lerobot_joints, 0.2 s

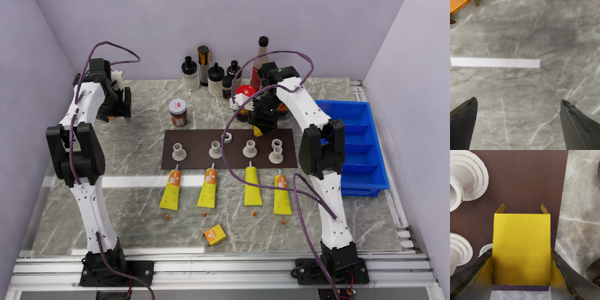R joints 17 139 131 -76 -19 -74, 464 -133 76, 2 37 -93, 100 4 3, 42. L joints 7 126 111 -52 1 5, 495 363 90, 40 3 -91, 2 -100 -3, 71. Camera -181 1 957, 53 -1 -85, -1 -100 0
{"right_j1.pos": 16.9, "right_j2.pos": 138.9, "right_j3.pos": 131.2, "right_j4.pos": -75.5, "right_j5.pos": -19.5, "right_j6.pos": -73.5, "right_grip.pos": 51, "left_j1.pos": 6.8, "left_j2.pos": 126.3, "left_j3.pos": 111.4, "left_j4.pos": -51.5, "left_j5.pos": 0.6, "left_j6.pos": 5.4, "left_grip.pos": 86}

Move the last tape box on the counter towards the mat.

{"right_j1.pos": 16.5, "right_j2.pos": 137.7, "right_j3.pos": 130.0, "right_j4.pos": -75.1, "right_j5.pos": -18.9, "right_j6.pos": -73.9, "right_grip.pos": 0, "left_j1.pos": 10.0, "left_j2.pos": 138.8, "left_j3.pos": 130.5, "left_j4.pos": -51.0, "left_j5.pos": -10.7, "left_j6.pos": -16.9, "left_grip.pos": 83}
